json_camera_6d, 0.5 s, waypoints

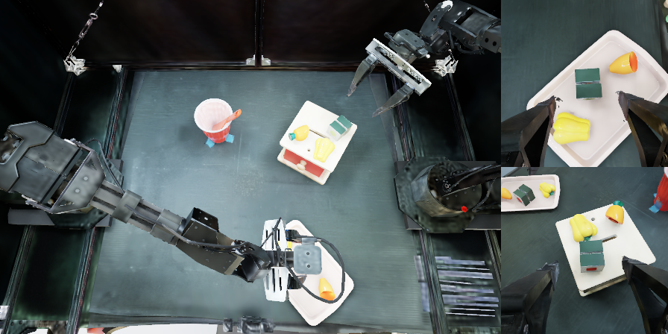R 256 -146 657, -62 70 36, -64 -72 29, 65. L 112 205 646, 69 23 69, 0 95 -32, 64. Camera 778, -1 -35 -94
{"right": {"position": [0.256, -0.146, 0.657], "rotation": [-0.453, 0.048, -0.890, -0.636, -0.717, 0.286], "gripper": 0.065}, "left": {"position": [0.112, 0.205, 0.646], "rotation": [0.725, -0.222, -0.651, 0.001, 0.947, -0.323], "gripper": 0.064}}

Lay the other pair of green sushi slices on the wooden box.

{"right": {"position": [0.256, -0.151, 0.655], "rotation": [-0.453, 0.061, -0.890, -0.636, -0.722, 0.274], "gripper": 0.065}, "left": {"position": [0.112, 0.205, 0.636], "rotation": [0.716, -0.225, -0.661, -0.004, 0.945, -0.327], "gripper": 0.065}}
